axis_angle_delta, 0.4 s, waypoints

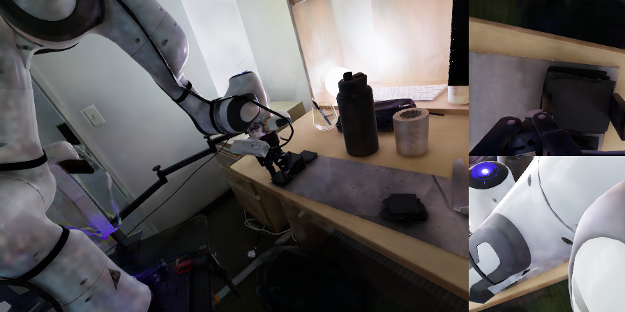R 489 266 27, 0 -1 -100, -54 84 -1, 51. Camera 387 -373 457, -1 91 -42, 91 -17 -38

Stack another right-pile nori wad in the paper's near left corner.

gripper: 8.8
